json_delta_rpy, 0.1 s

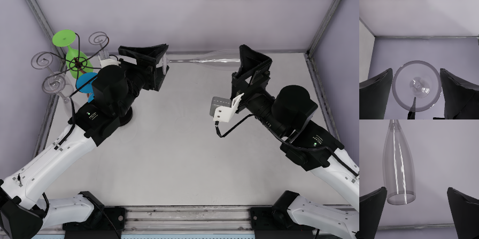R 268 -126 454, 80 60 3, -2 -3 100, 90. L 327 63 419, 93 -38 -4, 3 -4 100, 69. Camera -184 2 958, 51 2 -86, 0 -100 -3

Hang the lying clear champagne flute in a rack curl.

{"right": {"position": {"x": -4.5, "y": -6.2, "z": -4.3}, "rotation": {"roll": 0.8, "pitch": 3.7, "yaw": -1.6}, "grip": 1.00}, "left": {"position": {"x": 7.9, "y": 7.1, "z": -0.1}, "rotation": {"roll": 5.9, "pitch": -0.4, "yaw": -1.0}, "grip": 0.64}}
